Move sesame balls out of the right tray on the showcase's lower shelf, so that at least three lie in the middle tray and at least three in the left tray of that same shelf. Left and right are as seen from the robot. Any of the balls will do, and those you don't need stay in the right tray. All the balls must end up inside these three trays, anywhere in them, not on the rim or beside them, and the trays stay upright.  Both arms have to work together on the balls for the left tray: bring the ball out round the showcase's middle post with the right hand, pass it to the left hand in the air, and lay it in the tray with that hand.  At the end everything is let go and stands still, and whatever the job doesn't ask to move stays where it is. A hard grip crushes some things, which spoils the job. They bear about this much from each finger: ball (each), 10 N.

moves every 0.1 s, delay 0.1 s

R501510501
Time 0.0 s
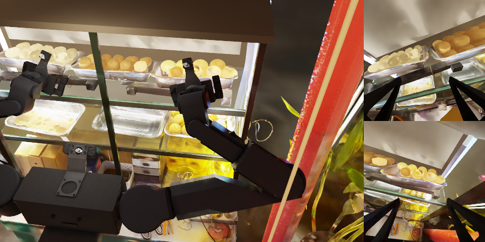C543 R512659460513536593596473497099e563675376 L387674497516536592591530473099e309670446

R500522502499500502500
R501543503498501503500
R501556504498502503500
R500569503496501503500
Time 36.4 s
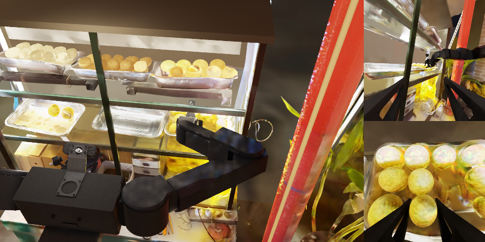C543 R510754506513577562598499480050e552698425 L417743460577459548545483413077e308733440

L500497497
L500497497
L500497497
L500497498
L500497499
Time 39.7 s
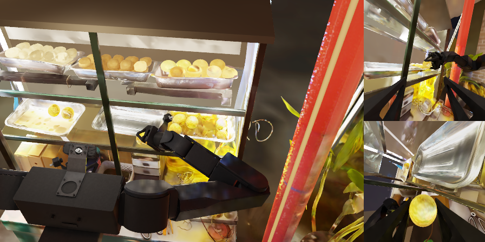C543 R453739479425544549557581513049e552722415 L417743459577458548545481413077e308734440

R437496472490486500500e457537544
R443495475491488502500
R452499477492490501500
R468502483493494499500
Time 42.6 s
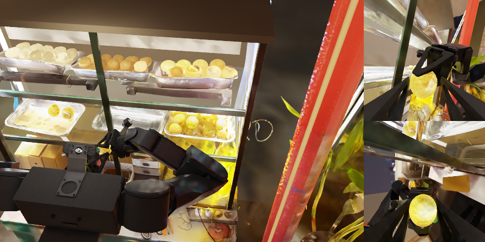C543 R424739467418552523555583509049e529739436 L428736465577459549544479413064e317738447

L502494505502499500493
L501495504
L501496504
L501496504
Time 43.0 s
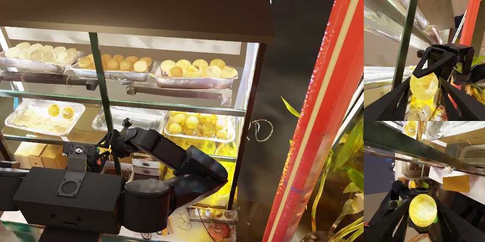C543 R424739467418552523555583509049e529739436 L428736465577459549545479413057e317738447

L501496504
L501497503502500500492
L501498502501500500492
L500499501501500500495
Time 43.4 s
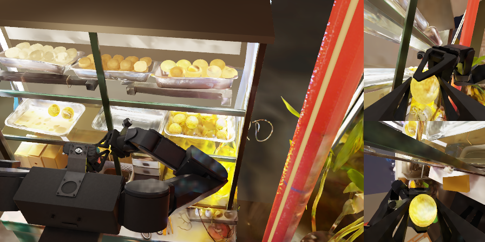C543 R424739467418552523555583509049e529739436 L428735466577458549545481413051e317737448

hold
hold
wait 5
R500500500500500500522
R500500500500500500522
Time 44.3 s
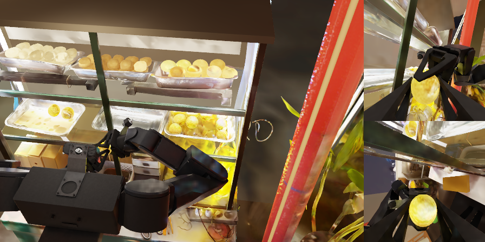C543 R424739467418552523555583509057e530739435 L428735466577458549545481413050e317737448

R510494497500500500514 L492505495
R519488495e506509489 L485510490500499501500
R531484495508503502500e516514474 L475514491499495503500
R531484495515506506500 L468517493497491505500
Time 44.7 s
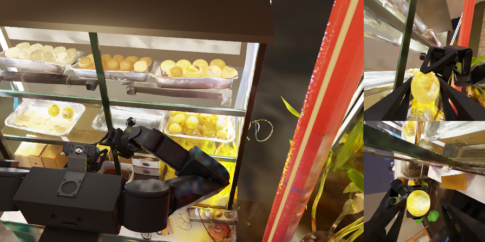C543 R430734467417549527554584511071e535739429 L424735466575457550548484414050e314735445

R546496495521506502500 L460510502497489506500
R556501502527508500500 L455503510497488505500
R564511508525509494500e548487424 L446497525498485506500
R562514511525507491500e537482431 L444494531499485507500
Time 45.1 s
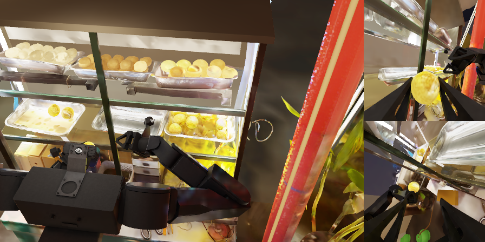C543 R451734467421535550556574537071e549738407 L407737473568464563564486424050e304726437

R560511518525507489508 L443490535500485507500
R567517525523510486508 L443489538500484507500
R567515527523510485505 L444487542502484508500
R567516527522511484500 L444489542500485508500
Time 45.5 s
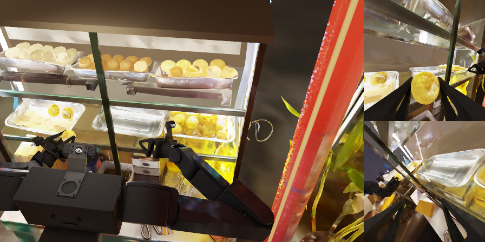C543 R472736473430524567569544557077e559729386 L386734487557470577578492438050e295712429

R568515528520512481500 L443491544499485508500
R569515529518512480500 L442491546499484508500
R566513533511510480500 L445496548496485508500
R565515537504509480500 L449499547494487508500
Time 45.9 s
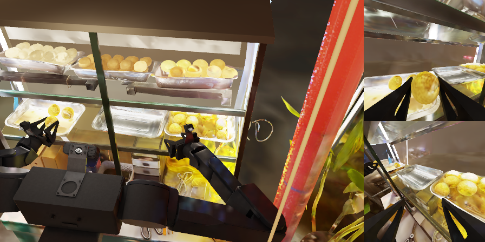C543 R497742483445522580583509555077e563721380 L366732505544480587589497454050e291704424

R554506540497507485500 L454506549491489508500
R545502541489507490500 L459511551488491507500
R529500537486505492500e497498530 L465514549485492506500
R516501534484504494500e495501536 L471514545483493506500
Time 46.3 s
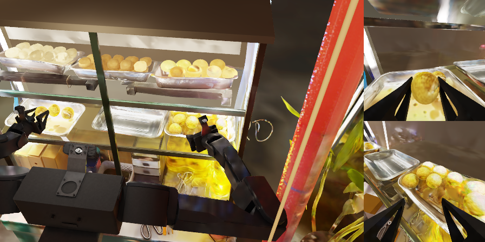C543 R516745496459545579588498547077e563719385 L351737524535503594594500465050e292701425

R504500526486502495500 L475514536481494506500
R499497523490502495500 L474513532479493507500
R492497520495501498500 L477516522480494506500
R488495521500500500500 L482519515483494505500
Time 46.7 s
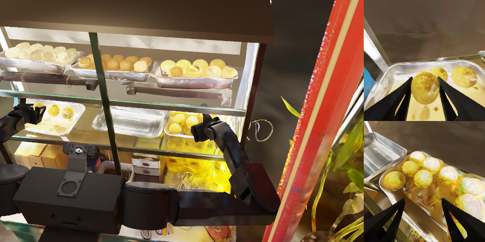C543 R517747503465561571589499545077e561719395 L343743536526534590596499472050e294701430

R491497513 L487524506486495504500
R495496508 L492524502489496503500
R499495504 L496520500491497502500
R499495505 L498516500494498502500
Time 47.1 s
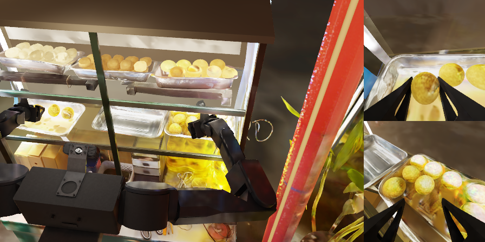C543 R515747505464561571589500545077e560721398 L340751538520549585597500477050e295702433

R499495504 L499511499496499501500
R499495504 L498510498496500501500
R498496503 L497508499
R498499502 L498505499
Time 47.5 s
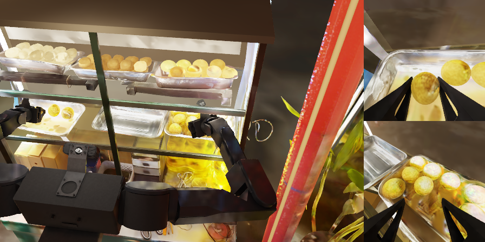C543 R515746506464560572589500545077e560721398 L340753538519553583598500478050e296702434

R498500502 L500505499
L500505498
L500505498
L500505498
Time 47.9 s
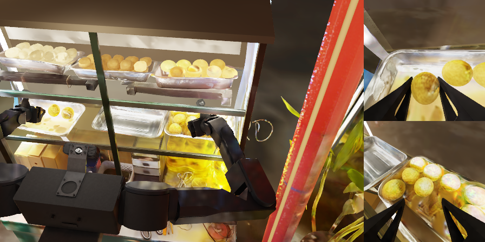C543 R515746506464560572589500545077e560721399 L340754538519553583598500478050e296702434

L500503499
L500502499
hold
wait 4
R496505508501497501493 L500501499500500500518
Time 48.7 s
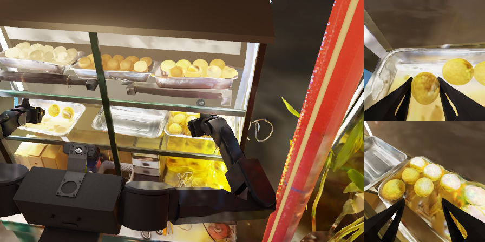C543 R515746506464560572589500545077e559721400 L340754538519553583598500478050e296702434

R493510517501495502493 L500501499500500500518
R492515521500495501489 L499490496503500500511
R493515519499495500493 L499480493505501499500
R497512514497498499500 L502474488504504499500
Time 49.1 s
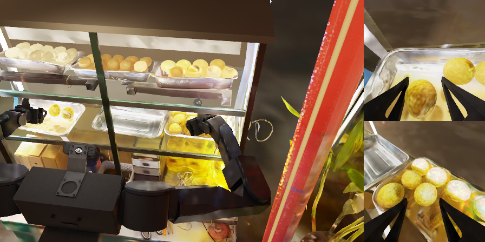C543 R511750512457559568585500553064e557723406 L340753537519552583597500478067e295701433

R499510512495501497500 L501470485503505499500
R498506507496501497500 L507472481506506498500
R497504506497500498500 L513480475509506498500
R499504503 L517491462512507497500
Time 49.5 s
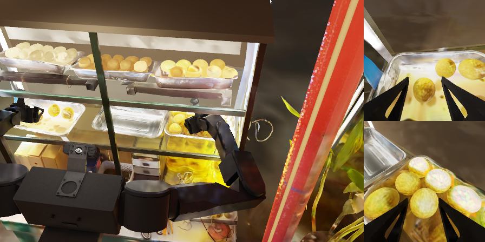C543 R510753516460564565585500553064e554724411 L341743531526544586596500471067e292697426

R499503504498500499500 L519499451514507496500
R499502501 L520503444510507497500
R499501501 L525499443508508498500
R501501500500500500488 L536490443505511498508
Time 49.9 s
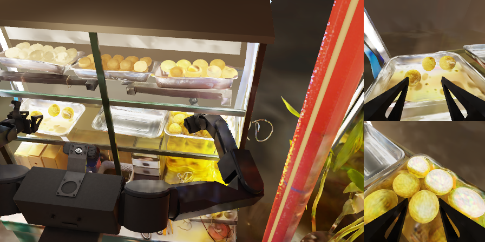C543 R509754517460566564585500553064e554724413 L348739513535524591593501464067e288693416

R501501500500500500488 L542488442501512499508
R501501499500500500494 L547485447497513501512
L549485450494514502508
L545481460496513502512
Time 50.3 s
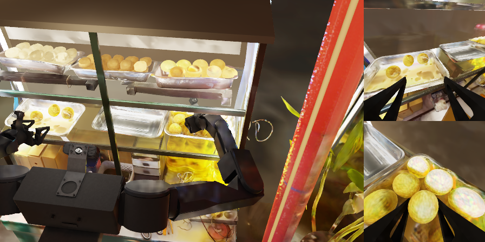C543 R509754517460566564585500553054e554724413 L363737493548530582586500450082e287689410

L538478468497511502508
L529477478500508501500
L523481483500507501500
L513488490501504500500
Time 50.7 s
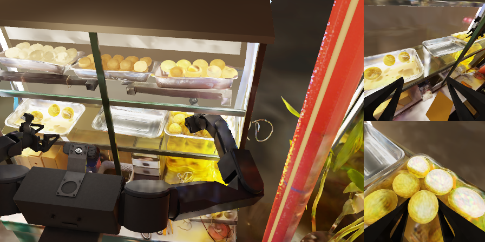C543 R509754517460566564585500553054e554724413 L374733483556537574580499440089e287688408

L506489497503502499500
L502494499
L502494500
L501494500
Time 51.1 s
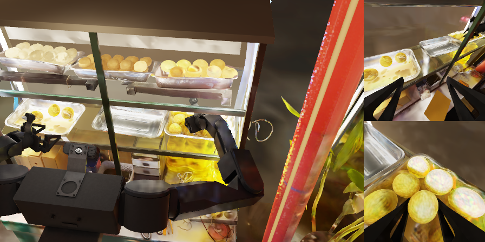C543 R509754517460566564585500553054e554724413 L375731482557536574580499439089e287688408

L501494500
L501495500
L502497500
L501498500
hold
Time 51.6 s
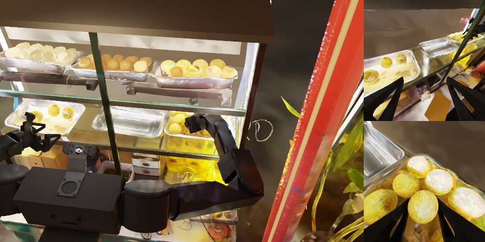C543 R509754517460566564585500553054e554724413 L375730482557535574579500439089e287688408

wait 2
R500495499503501502500
R499490498506500504500
R501485493509500506500
R507478490511501507500
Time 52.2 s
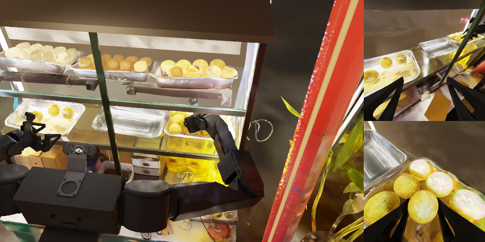C543 R508751517456558569585500553054e554725410 L375730482557535574579500439089e287688408

R508475487513501508500
R505475486515501508500
R494479489516502509500
R484481493518502510500
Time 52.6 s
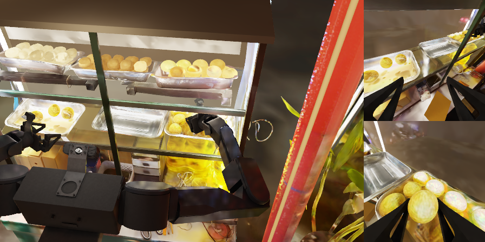C543 R510742514453536581586499550054e557727403 L375730482557535574579500439089e287688408

R470484498518501508500
R462485502516501508500
R443487507513498507500
R435490510510498504500
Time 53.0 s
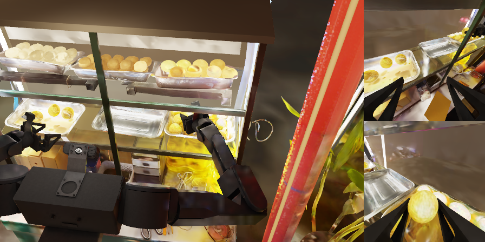C543 R499736516455514588589494546054e553734404 L375730482557535574579500439089e287688408

R434493513506499502500e474519536
R433496514e471514540
R433494516500498498500
R434494519498500499500
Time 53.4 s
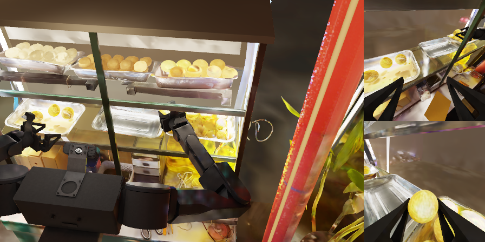C543 R477738523458512590590493543054e542742418 L375730482557535574579500439089e287688408

R428500518494500499500
R427504520491501499500
R432506520489501499500
R438508519488502498500
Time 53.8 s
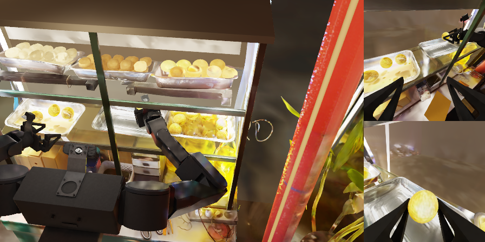C543 R450741529460525588591497542054e525745435 L375730482557535574579500439089e287688408

R453511516488503496500e459487536
R462513513487503496500e465484530
R478513509488503495500
R486513507489502497500
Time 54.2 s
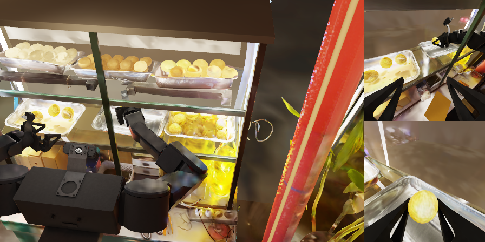C543 R435747534466543584593498538054e511742446 L375730482557535574579500439089e287688408

R493511504491501498500
R497508504494501498500
R497503503497500499500
R495501502498500500500
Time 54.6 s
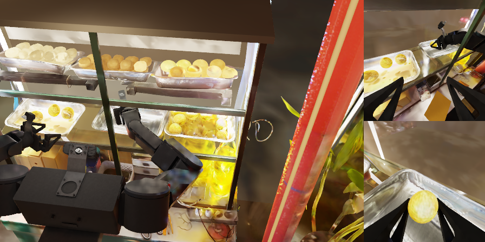C543 R435753535469551580593499537054e508741449 L375730482557535574579500439089e287688408

R496499501
R495499500
R495499500
R495499500
R496498500
R496499500
R496499500
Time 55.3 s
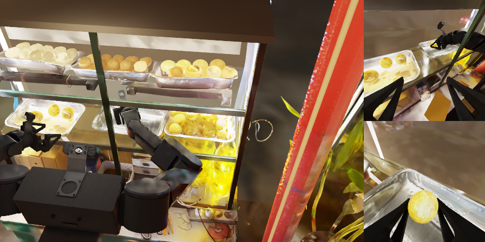C543 R434753535469552580593499536054e507741449 L375730482557535574579500439089e287688408

R497499500
R498499501
R500499501
hold
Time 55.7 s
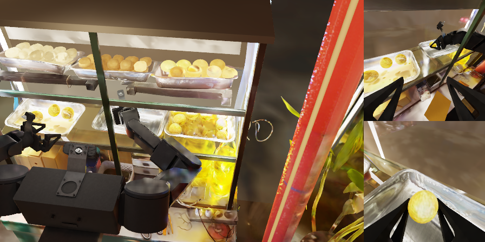C543 R434753535469552579593500537054e507741449 L375730482557535574579500439089e287688408

hold
hold
R501498500500500500518
R501498500500500500518
R502489497504499501511
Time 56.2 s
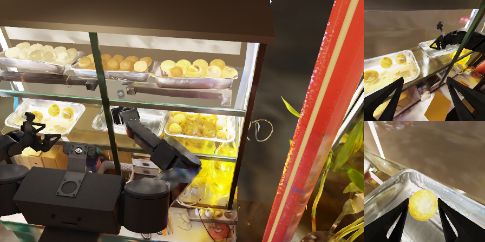C543 R433752535469552579593500537070e507740449 L375730482557535574579500439089e287688408

R504481493508499503500
R513476487511498504500
R525480484511499503500
R547492480507500500500
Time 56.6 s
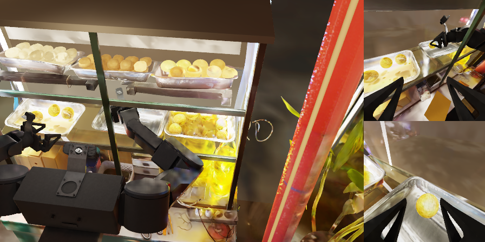C543 R435743532464541584592499540070e513740446 L375730482557535574579500439089e287688408

R556497475504498499500
R568498474501498497500
R573500473498499496500
R568501473497500496507
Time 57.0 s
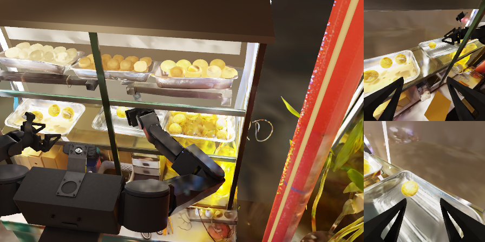C543 R457741523462540583590495544070e531738433 L375730482557535574579500439089e287688408

R562503473496500496507e549478457
R555503472495500497505e542477460
R555502473494501496500
R548502471492502499500
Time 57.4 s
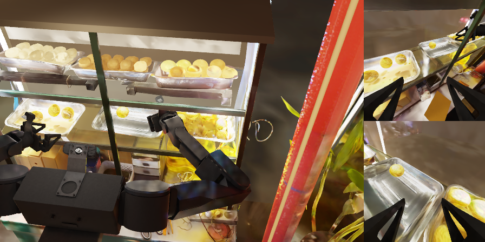C543 R479741513463547580589495545077e548731418 L375730482557535574579500439089e287688408

R546506469490504500500
R541509464487507501500
R538507463486509501500
R524504469489509503500
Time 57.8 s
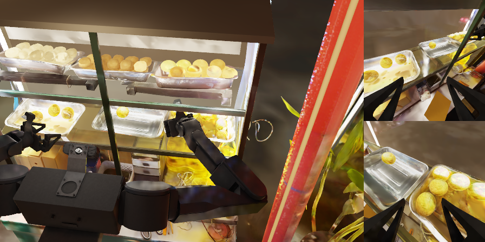C543 R495743501468560573593506536077e556725406 L375730482557535574579500439089e287688408

R515504476492511505500
R503505486494510506500
R499505493496508506500
R495503504498505504500
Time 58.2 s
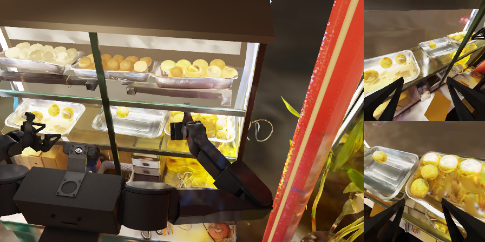C543 R500744496475564573597516519077e558724402 L375730482557535574579500439089e287688408

R490504509
R491502508e496501511
R500500505
R505499501
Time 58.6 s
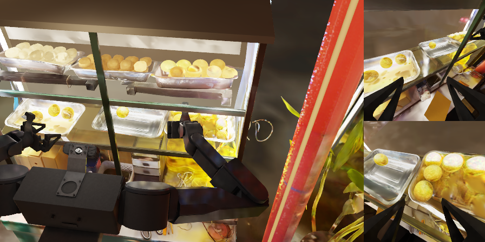C543 R496744498473564572596518520077e556726405 L375730482557535574579500439089e287688408

R504501500
R504501500
R504501500
R504501500
R504501500
R503501499
R503501499
hold
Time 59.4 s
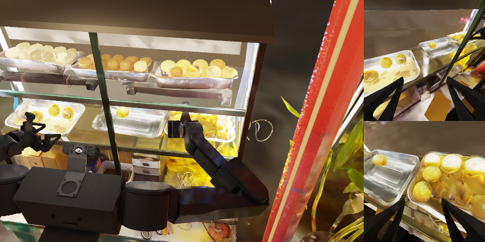C543 R497744499474564572597518519077e556725405 L375730482557535574579500439089e287688408

hold
hold
hold
R496507505496501499490
R492513511493502497490
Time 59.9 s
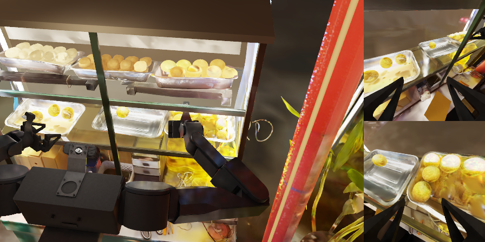C543 R497746498475567570597518517073e556725407 L375730482557535574579500439089e287688408

R488513517494502498483
R483509518496501500489
R489508514498501500494
R492505513
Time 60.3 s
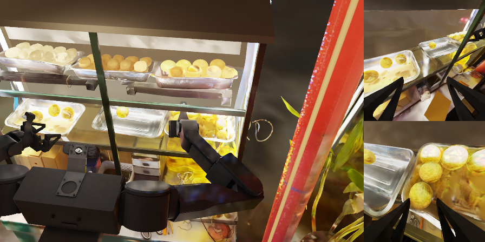C543 R495751503479572566598517513055e553727413 L375730482557535574579500439089e287688408

R493505510
R492503509
R492501508
R492501507
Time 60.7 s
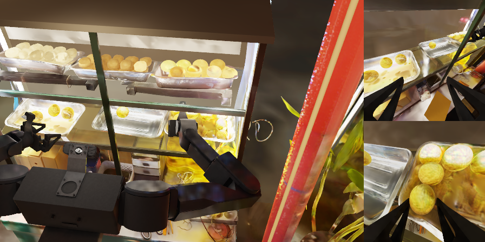C543 R495753505480573566598517512055e552727415 L375730482557535574579500439089e287688408

R493501505
R494500504
R494499503500499500494
R494499503500499500494
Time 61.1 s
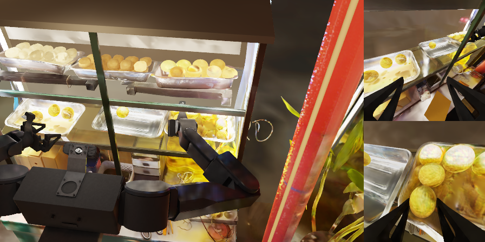C543 R495753506479573566598517512053e551728415 L375730482557535574579500439089e287688408

R494499503
R494499503
R494499502
R496499501
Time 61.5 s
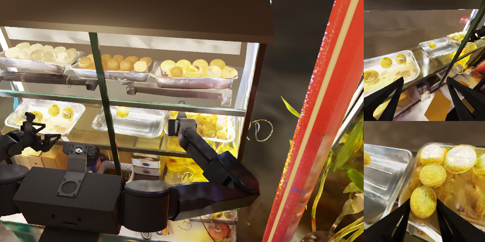C543 R494753507479572566598517513051e551728416 L375730482557535574579500439089e287688408

R498499501
hold
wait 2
R499494499504500501500
R499489498508500503500
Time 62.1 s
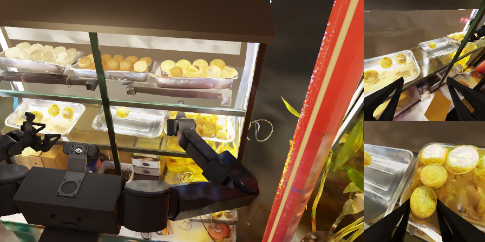C543 R493753507479571567598517513051e550728416 L375730482557535574579500439089e287688408

R499487495509499503500
R500489492508499504500
R502490492509500504500
R506489492510501503500
